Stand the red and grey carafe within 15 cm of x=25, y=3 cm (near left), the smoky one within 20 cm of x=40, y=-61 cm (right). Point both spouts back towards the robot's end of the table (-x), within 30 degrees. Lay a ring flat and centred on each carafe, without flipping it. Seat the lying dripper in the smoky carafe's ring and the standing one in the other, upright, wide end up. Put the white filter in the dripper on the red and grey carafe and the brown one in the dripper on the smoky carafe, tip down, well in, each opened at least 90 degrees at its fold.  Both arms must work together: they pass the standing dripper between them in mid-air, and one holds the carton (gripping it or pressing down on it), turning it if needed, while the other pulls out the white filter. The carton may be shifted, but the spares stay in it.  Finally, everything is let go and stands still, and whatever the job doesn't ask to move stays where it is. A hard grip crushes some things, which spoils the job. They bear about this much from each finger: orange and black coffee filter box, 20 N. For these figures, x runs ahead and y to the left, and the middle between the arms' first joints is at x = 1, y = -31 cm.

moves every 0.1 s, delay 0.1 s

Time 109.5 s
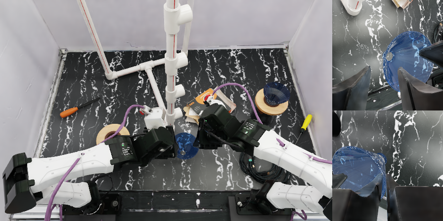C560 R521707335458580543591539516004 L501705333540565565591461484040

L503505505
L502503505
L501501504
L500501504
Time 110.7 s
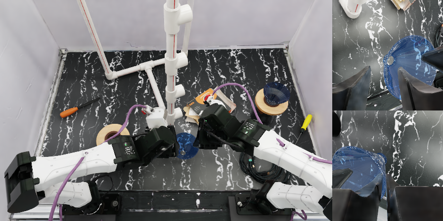C560 R521707335458580543591539516004 L501706334540565565591462483040

L501499499500500499460
L501499500500500499460
L500499500500499499473
R502501500 L498501499500499501493
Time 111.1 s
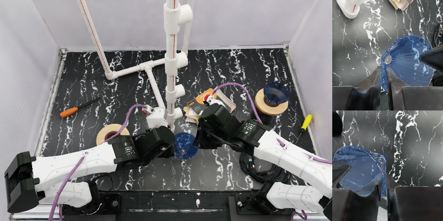C560 R521706335457580543590540516005 L502706335540564565590461483008

R502501500 L499501499500500501493
R502501500 L499501499500500501493
R501501499
R501501499
R501501499
R502501500
R502501500
R502501500
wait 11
R501501499499499499520
R501501499499499499520
R502501500500500499517
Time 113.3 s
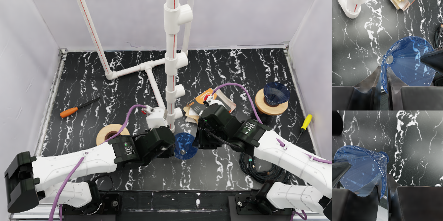C560 R521707334458581541591539518022 L500707334538566565592464484005

R499498504 L505495500500500497500
R498497505 L507494501501500495500
R498497504 L507494501501500495500
R498497504 L507494502501500496496
R499494503 L507494502501500496496
R501491501 L507494501501500496496
R505484496 L506494501501500496496
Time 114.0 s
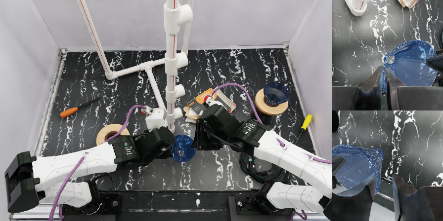C560 R522707334458581541591538518023 L500707334537566565592464484005

R509476492 L505495501500501497496
R512470487 L503497500
R514469484
R513477485
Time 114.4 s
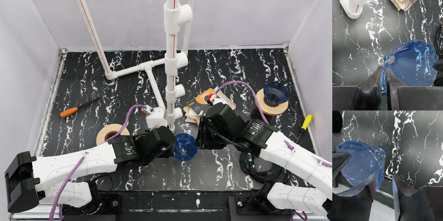C560 R524699333457579544590539518023 L501706335539565565591462484005

R511486486497500500500
R507494489496500499500
R503498492496500500500
R501498494
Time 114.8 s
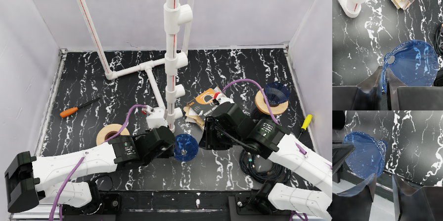C560 R527696330458580544591538518023 L502707334540565565591461483005

R499497495
R498496496
R498496496
R498496497
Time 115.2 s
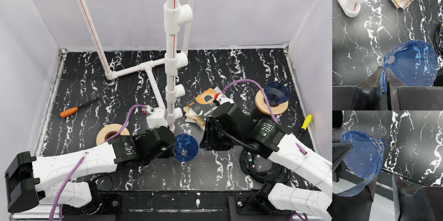C560 R527697330459580543591537517023 L502707334540565565591461483005

R498497497
R498498497
R498499498
hold
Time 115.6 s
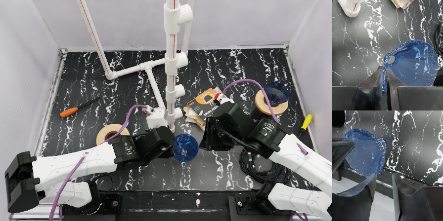C560 R527696329458580542591539516023 L502707334540565565591461483005

hold
hold
hold
hold
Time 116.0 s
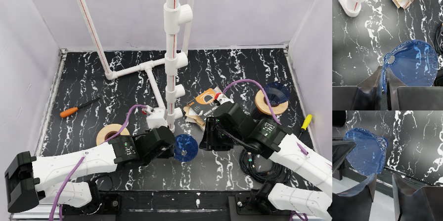C560 R527696329457580542590539516023 L502707334540565564591461483005

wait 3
L494498501500498500496
L489496503500497500496
L476490505500494500496
L464484509500490500496
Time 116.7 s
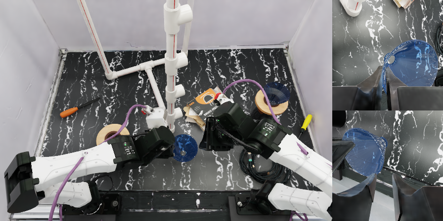C560 R527696329457580542590539516023 L500706334539566565591462484005

L466486509500491500496
R500500505501500499500 L463485508500489501496
R501501509501499498500 L461486508499488501496
R500502512 L455485508499486502496
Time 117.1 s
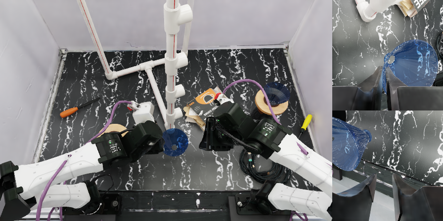C560 R527696329457580542590539516023 L492700336536565568591460490005

R500502512501498497500 L463487508499488501496
R500504518501496496500 L464485506500488501496
R499504525502494496500 L463485505499487501496
R500506532502494495500 L457482506499485501496
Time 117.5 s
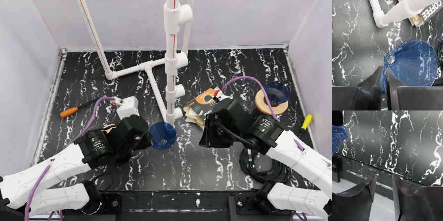C560 R528697334460582542592536516023 L480694338528564571591459500005

R499505526502494496500 L463484505500487500496
R499506530503492496500 L462484503500486500496
R499505536503490496500 L461487502499486501496
R500507545504489495500 L455485502498483502496
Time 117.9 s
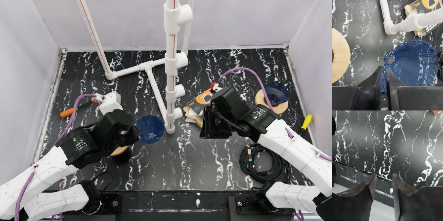C560 R529699342463584540593532519023 L470687339522563574590457511005

R499506537503490496500 L463488502499486501496
R499508535503489496508 L463492499499486502496
R499507536504488496508 L460498497498485502496
R500508545504488495506 L454499497497482503496
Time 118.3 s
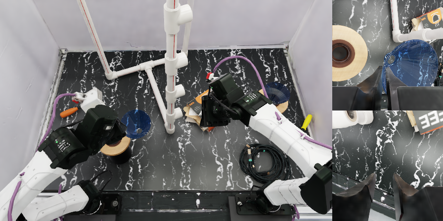C560 R529701352465585539593527524028 L461682340514563577587456520005

R500508536503490496500 L463499498498485502496
R500510535503490496500 L468503496498487502496
R499510536503489496500 L471508496497488503496
R498512544504488495500 L467510495497486503496
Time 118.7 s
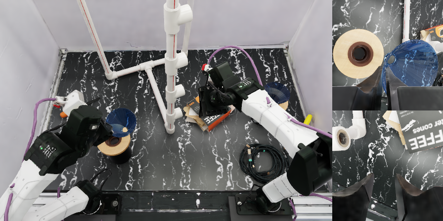C560 R530704363467586538593522530031 L450680338504563578584455532005

R498511535503490496500 L475511497496489503496
R497514533503490495505 L481513497496492503496
R494513534503489495505 L486515498496494503496
R491514543504488495500 L487516498496495503496
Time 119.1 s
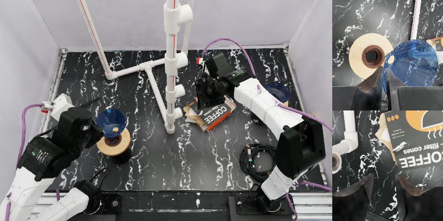C560 R529707376468587538591516539035 L442680337495563578579456541005

R495514533503490495500 L490517498496496503496
R494519530502490494500 L494518499495498504496
R491518529503489494500 L498518500495499504496
R487517536504489493500 L498517500495500504496
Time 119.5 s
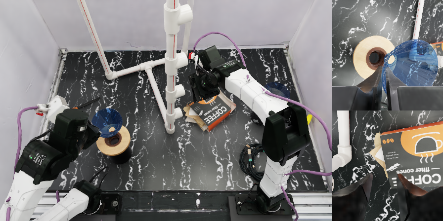C560 R526711386469587537588512546036 L440680337492562578578455543005

R490518527502490494500 L498517501495500504496
R491520521501491493500 L498517501495499504496
R493517516501492494500 L499514501496499503496
R492514515502493494500 L499507501498499502496
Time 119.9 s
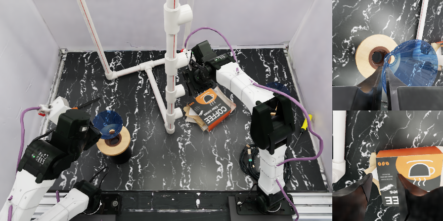C560 R523715395469588537585508552036 L440682336491564576579458544005

R493515511501493494500 L499503501
R495515508500494494500
R496513506500495495500
R498513504499496495500
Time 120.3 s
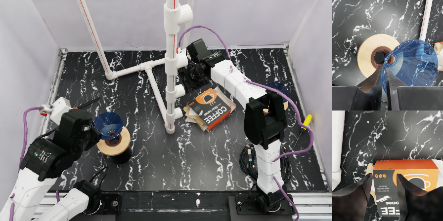C560 R520718400470587539583503556036 L440684337490565575579460546005

R499513503499496495500
R498513503499496495500
R497514503499496495500
R498513501498496495500
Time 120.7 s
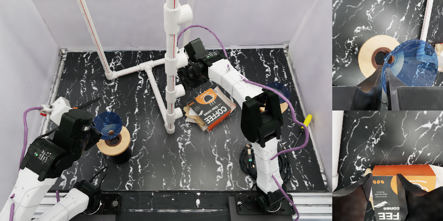C560 R519719402471587539582502558036 L439684337489565575579460546005

R500511499498497496500
R502509497498497496500
R503508496498498497500
R503508496498498497500
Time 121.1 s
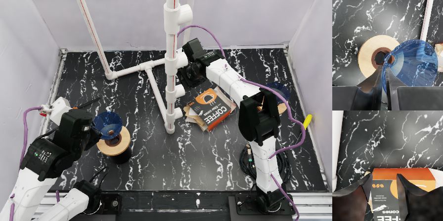C560 R518720403471587539581500559036 L439684337489565575579460546005

R502508496498498497500
R502508496498498497500
R502507496498499498500
R501506497
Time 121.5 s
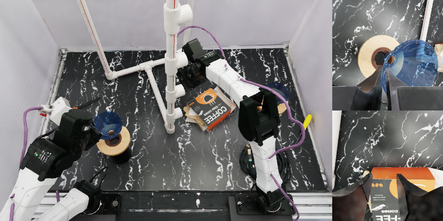C560 R518721402472588538580500560036 L439684337489565575579460546005

R501503498
R500502499
R500502499
R500502499
R500502499
R500502499
R500502499
hold
R501502499
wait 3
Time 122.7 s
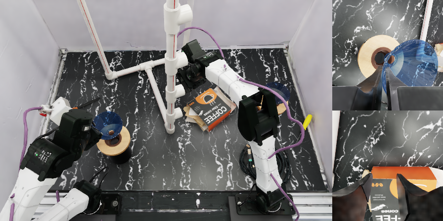C560 R518722402473589537580500560036 L440684337489565575579460546005

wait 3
R499503501500499499500 L499503500498500499496
R499508500499499499500 L498507500495500499496
R498520499496497497500 L497515500493501498496
R497530498495496495500 L497521500490501498496
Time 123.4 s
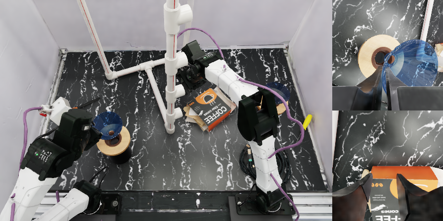C560 R519724401473590535580500560036 L439685337489567573578460548005

R497536497494495494500 L499526499492503498496
R498534496494494494500 L503524500495504498496
R500522495496494496500 L505521501499504498496
R503513494498495497500 L504515502501504498496
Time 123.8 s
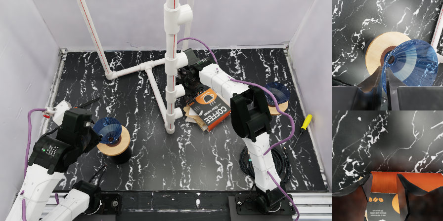C560 R518737399478594526578500563036 L438695336488574566578466552005

R505504490500493498500 L503509502503503498496
R507502485500491499500 L502505503503502498496
R507496483501488500500 L502503503503502498496
R503483485504486502500 L502501502503502498496
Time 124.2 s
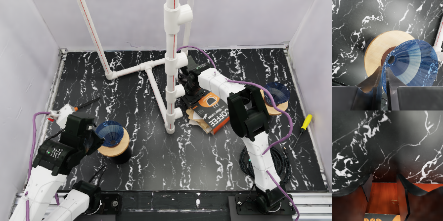C560 R522744394481596520574500567036 L438698336489574567578465551005

R502477486505485504500 L502499502502502498496
R501477486505484505500 L501498501
R500477487506484505500 L501498501
R500477488506484505500 L502498501
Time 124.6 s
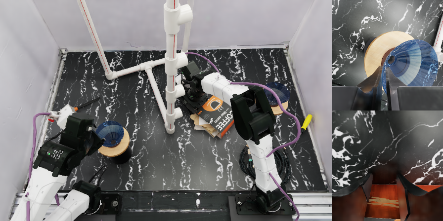C560 R525744387480596517566500575036 L438699336490573567578464551005

R501478488506484506500 L502498501
R501478488505483506500 L502498501
R502479488505483506500 L501498501
R503480489504483505500
